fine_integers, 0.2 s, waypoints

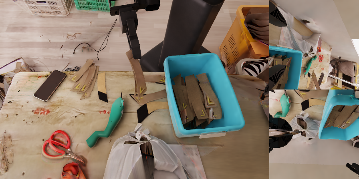R 356 43 249, 41 81 -42, 19 37 91, 8. L 267 435 319, 75 -32 -57, -41 -91 -2, 94. Camera 609 315 723, -30 -34 -89, -75 67 0
35561,4253,24934,5755,23909,15269,777,26693,43484,31919,25779,-5652,13542,9440

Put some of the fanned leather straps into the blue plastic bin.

31304,13762,28242,3458,25042,16257,0,26693,43484,31919,25779,-5652,13542,9440
